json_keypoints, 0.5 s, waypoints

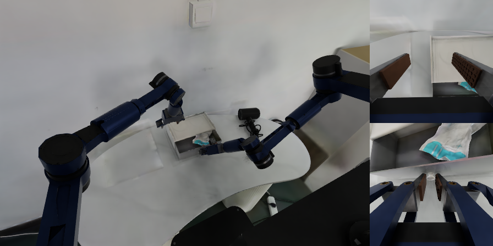R 449 -64 38, 56 19 -81, -5 -96 -27, 17. L 612 52 136, 47 -3 -88, -6 -100 0, 74. Camera 18 237 799, 62 -29 -73, -42 -91 0
{"right": {"points": [381.7, -86.9, 134.4, 450.0, -45.7, 42.7, 448.0, -81.6, 32.8]}, "left": {"points": [556.0, 55.4, 242.5, 609.1, 4.4, 136.7, 614.8, 98.6, 136.2]}}

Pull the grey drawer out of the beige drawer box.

{"right": {"points": [350.1, -85.1, 131.8, 417.8, -47.7, 38.9, 416.2, -76.0, 31.0]}, "left": {"points": [556.0, 55.3, 242.5, 609.1, 4.1, 136.6, 614.8, 98.8, 136.2]}}
